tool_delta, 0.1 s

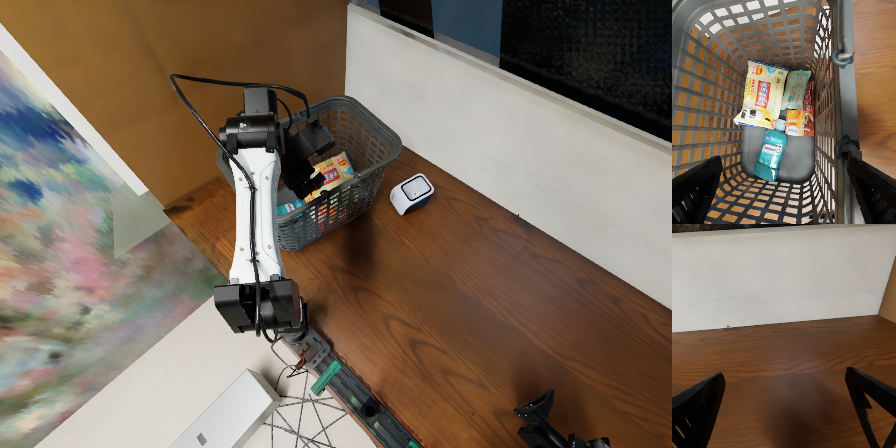R 438 637 -23, 74 8 67, 67 2 -74, 97. L -65 497 450, 34 81 48, 58 23 -78, 96. Camera 819, 0 85 52, 100 0 0

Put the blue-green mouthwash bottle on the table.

L492472506500493509500
